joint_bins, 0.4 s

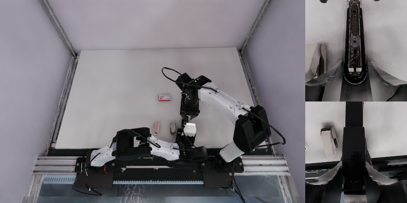R joints 33 90 71 -67 3 40, 213 -149 124, 10 0 -100, -12 -99 -1, 27. L joints -88 132 80 -9 -70 -59, 170 -144 22, 94 -12 -30, -13 -99 0, 37. Camera -167 -6 957, 49 3 -87, 0 -100 -3

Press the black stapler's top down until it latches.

132 129 121 131 125 133 67 127 128 128 125 128 125 184
